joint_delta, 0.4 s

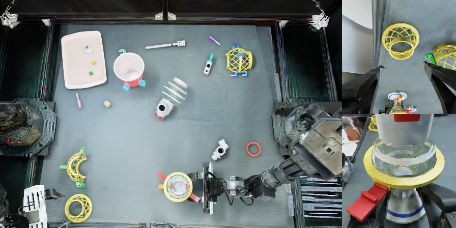R joints 42 29 43 50 -64 -15, -194 -46 36, 3 97 -26, 100 -3 0, 32. L joints -67 -3 33 18 59 87, -260 286 98, 7 -25 -97, 96 28 -1, 59. Camera -207 -15 934, 27 -1 -96, 0 -100 1

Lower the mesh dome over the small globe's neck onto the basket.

R500500500500500500468 L502521510510474493501
